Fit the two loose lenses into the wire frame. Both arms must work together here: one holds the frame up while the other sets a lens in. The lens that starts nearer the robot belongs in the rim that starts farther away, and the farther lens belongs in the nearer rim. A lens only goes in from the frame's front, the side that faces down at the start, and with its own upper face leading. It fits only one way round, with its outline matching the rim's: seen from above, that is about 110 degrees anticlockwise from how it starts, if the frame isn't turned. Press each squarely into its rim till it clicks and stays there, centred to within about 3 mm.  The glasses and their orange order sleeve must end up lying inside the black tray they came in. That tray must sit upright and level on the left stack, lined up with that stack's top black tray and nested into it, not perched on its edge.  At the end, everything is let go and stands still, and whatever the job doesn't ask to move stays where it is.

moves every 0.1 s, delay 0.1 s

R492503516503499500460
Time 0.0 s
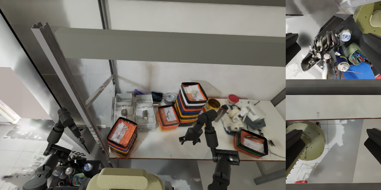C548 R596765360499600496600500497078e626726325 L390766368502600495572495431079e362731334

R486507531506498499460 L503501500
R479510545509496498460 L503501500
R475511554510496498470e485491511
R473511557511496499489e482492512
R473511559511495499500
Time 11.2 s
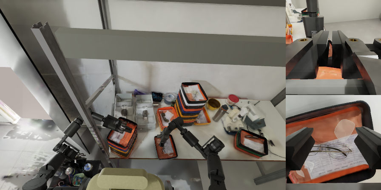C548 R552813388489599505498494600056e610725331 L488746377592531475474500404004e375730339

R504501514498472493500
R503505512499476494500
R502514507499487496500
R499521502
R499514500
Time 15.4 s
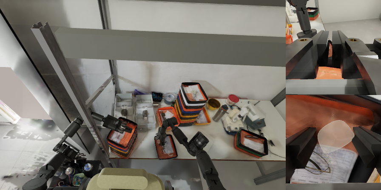C548 R552831392498600500464499593048e591725335 L488746377592531475474500404004e375730339

R500500500500500500489
R500500500500500501494
R500500500500500500494
R500501501500500500494
R499501500500500500504
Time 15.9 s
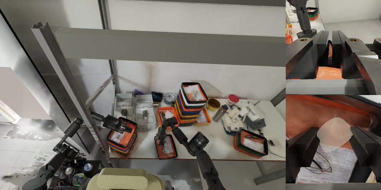C548 R552830392497600500464499593043e591725335 L488746377592531475474500404004e375730339

hold
hold
R500500501
R500500500
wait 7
R500499500
hold
R500488500
R500478500
R499462500
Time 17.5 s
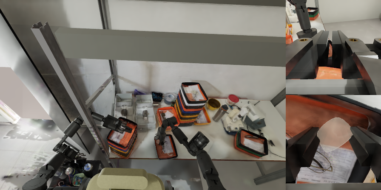C548 R551826392497600500464499593043e593723336 L488746377592531475474500404004e375730339

R498451499500499500500
R490443494502496502500
R482440489503495503500
R479440486503494504500
R476441485503493504500
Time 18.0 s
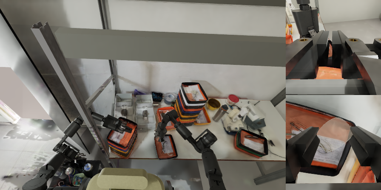C548 R544797388493600503458495590043e600715338 L488746377592531475474500404004e375730339

R475442485503493504500
R474441485503493504500
R475441484503493504500
R475441484503493504500
R474441484503493504500
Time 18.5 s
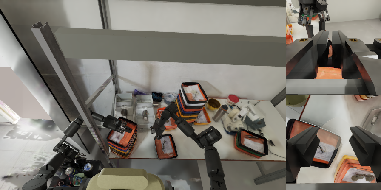C548 R531767380485599507448487584043e600704341 L488746377592531475474500404004e375730339

R473441484503493505500
R470442485503493505500
R468444486503493505500
R460454491503493505500
R453463496503493504500
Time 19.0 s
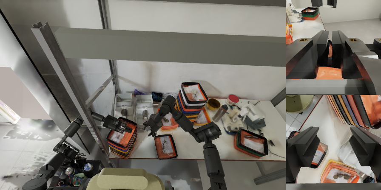C548 R514738373475597509439477576043e590692343 L488746377592531475474500404004e375730339

R451476500502493504500
R453485504501494504500
R461494505501496503500
R467500503501497502500
R479509502
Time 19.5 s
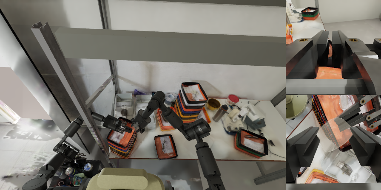C548 R492732375469595509434472569043e575685343 L488746377592531475474500404004e375730339

R489515501
R497510501
R500503500
hold
hold
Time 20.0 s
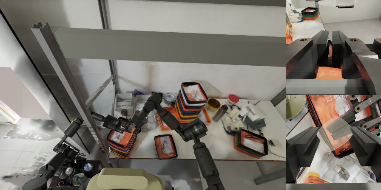C548 R489735376469595509434472569043e571687342 L488746377592531475474500404004e375730339

R497504503498506500506
R495508506496511500500
R495510505496508500500
R495511503498504500500
R496509501
R497508500
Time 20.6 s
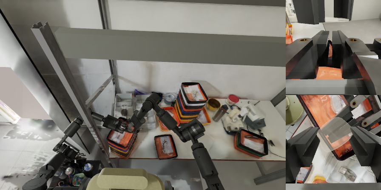C548 R487740378470595508442474577043e569688342 L488746377592531475474500404004e375730339

R499506501
R499504501
R499502500500500500515
R500500500500500500515
R500500500500500500512
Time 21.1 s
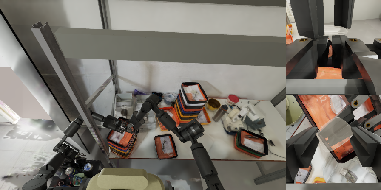C548 R486742378470595508442475578053e569689342 L488746377592531475474500404004e375730339

hold
hold
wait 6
R507488498
R514476497500499499500
R534485495500496498500
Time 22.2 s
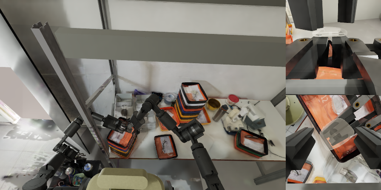C548 R488738377470595508442475577055e572689342 L488746377592531475474500404004e375730339

R552500493499493496500
R562511494499491495500
R562514493499490495500
R555530495499491495496
R546545497500491496500
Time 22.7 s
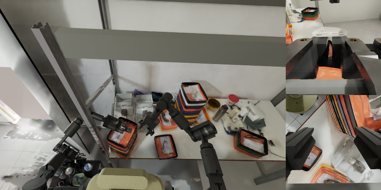C548 R517743373477597503428481566055e590694343 L488746377592531475474500404004e375730339

R541553498500490495500
R538554499500490495500
R537554498500491496500
R538554498501491496500
R538555499501491495500
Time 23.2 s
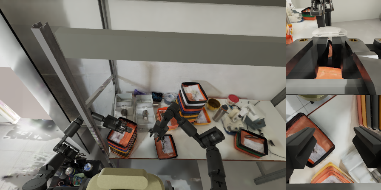C548 R537771372485599500415487551052e607708339 L488746377592531475474500404004e375730339

R537555499500491495500
R536553499500491495500
R536552498500492495500
R532548498500493496500
R529544499500493497500
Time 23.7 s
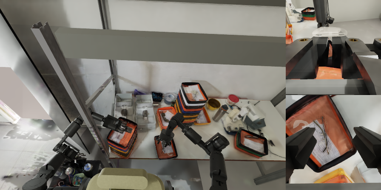C548 R555798371493600499407494535052e617719332 L488746377592531475474500404004e375730339

R519538499501495498500
R511535499500498498500
R505530499
R502525500
R499513500
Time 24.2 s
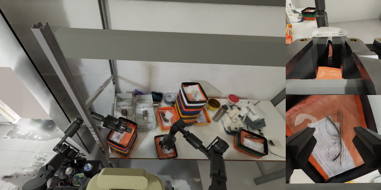C548 R562816371496600499405497531052e619725327 L488746377592531475474500404004e375730339

R499503500
hold
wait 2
R498508500
R496517500
R495520499
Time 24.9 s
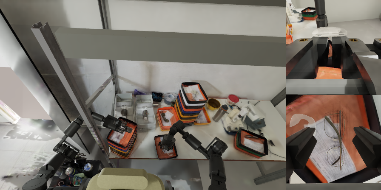C548 R561820371496600499405497532052e618727327 L488746377592531475474500404004e375730339

R496519499
R498517500
R499515500
R499512499
R499510499
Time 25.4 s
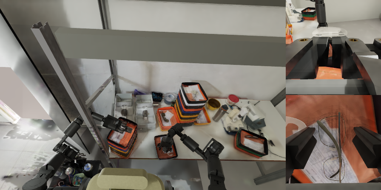C548 R559828371496600499405497532052e615731326 L488746377592531475474500404004e375730339

R500507500
R500505500
hold
hold
hold
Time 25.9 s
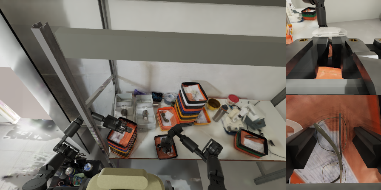C548 R559830371496600499405497532052e614732325 L488746377592531475474500404004e375730339

hold
R500500500500500500494
R500500500500500500494
R500500500500500500489
R499501500501500500489
R499500500501500500490
R501501499500499500493
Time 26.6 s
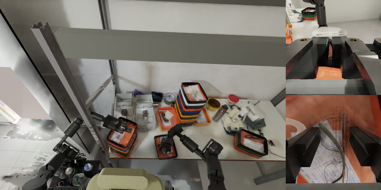C548 R560830371496600499405497531042e614732325 L488746377592531475474500404004e375730339

R501500499500499500494
R500500500500500500494
R499500500500500500504
hold
hold
R500499500
R500500500
R500500500
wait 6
R500499500
R500498500
R500487500
R500476500
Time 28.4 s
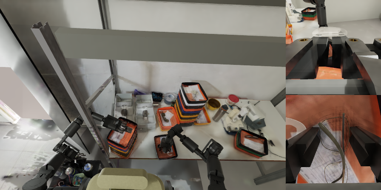C548 R559828370496600499405497530042e615730326 L488746377592531475474500404004e375730339

R497459501500502500500
R495447501500504500500
R483440502499513501500
R473439502497521501500
R465438502497523501500
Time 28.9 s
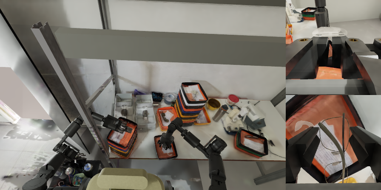C548 R553802370495600497413497549042e613721332 L488746377592531475474500404004e375730339

R464439502497524500500
R463440502497525501500
R463440502498525501500
R463440502498525501500
R463439501498525502500
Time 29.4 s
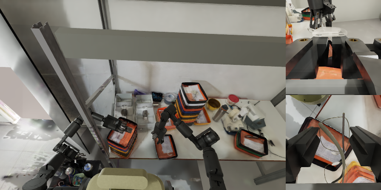C548 R534770372492600495447500585042e596708340 L488746377592531475474500404004e375730339

R462440501498525503500
R462441502498525503500
R457448503498526503500
R452454504498526503500
R449470504499523502500 L500499501
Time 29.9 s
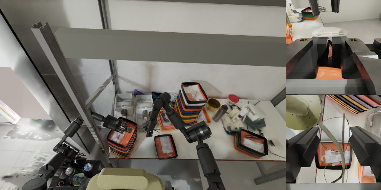C548 R513742374484599496494503600042e576692343 L488746377592531475474500404004e375730339

R449484505499520502500 L500498500
R455492505499516502500 L501497500
R462494505500514502500 L501496500
R471496504500511501500 L501497500
R477497503500508501500 L501498500
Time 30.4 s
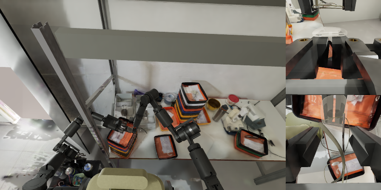C548 R491737377481598500524505597042e559682339 L489745377592531475474500404004e376730339

R487498501500504501500
R496499500
hold
hold
L501497499
L501495499499501500500
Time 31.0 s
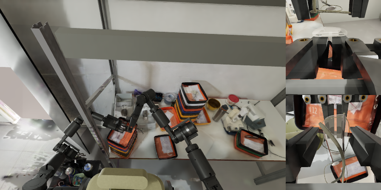C548 R488737378480598501527505596042e555680337 L489744377592531475473499404004e376729340

L501495499
L502495499
L502494499
L502493499
L502494499
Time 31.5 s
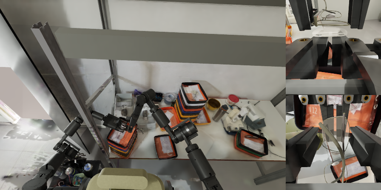C548 R488737378480598501527505596042e555680337 L490741377591531474473499404004e376728340

L502494500
L501495500
L501495500
L501496499
L501497500
